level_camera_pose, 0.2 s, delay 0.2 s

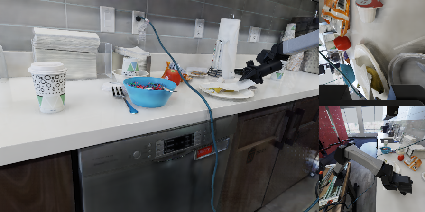R 382 185 887, -88 46 -8, 47 88 -7, 17. Camera 234, 3 35 94, 100 -8 0
R596546472412546492547588493017

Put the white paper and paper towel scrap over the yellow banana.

R608533473411545494545589501038
